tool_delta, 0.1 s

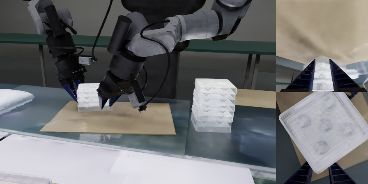R -203 280 780, 39 90 -17, -40 0 -91, 34. L -101 280 709, -35 88 33, -67 1 -74, 36. Camera 318, 0 31 95, 100 -1 0

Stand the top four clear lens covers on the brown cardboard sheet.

R498501505500501501497 L495505507499499500497
